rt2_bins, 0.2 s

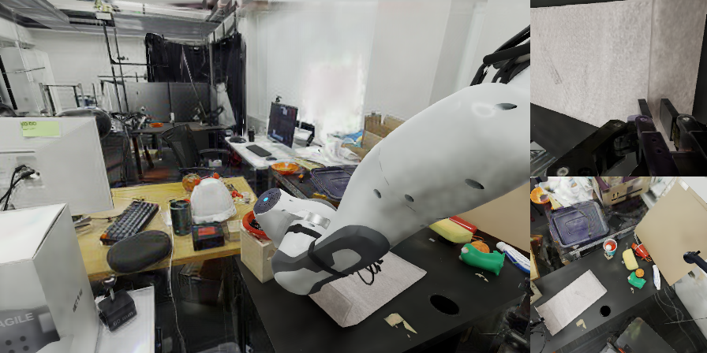R 584 107 99, -7 -54 -84, 10 84 -54, 14. Camera 245 601 618, 72 -61 -35, -64 -77 1

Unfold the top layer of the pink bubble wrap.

0 128 128 128 127 128 129 255
